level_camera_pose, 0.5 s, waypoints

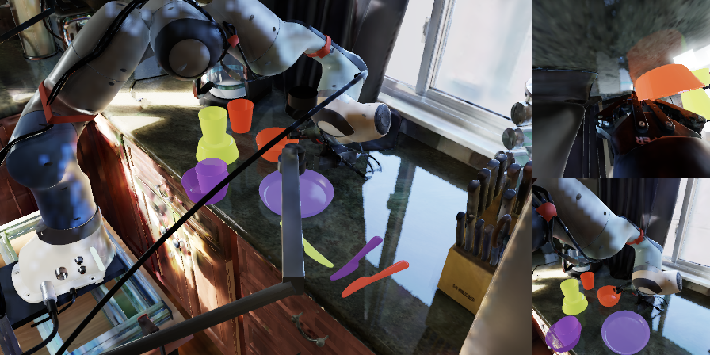R 71 706 1132, -55 53 64, -82 -21 -53, 6. Camera 746, 0 60 80, 100 0 0
R518677533445553564418479447006

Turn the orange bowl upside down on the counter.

R515658529445553564417475449000
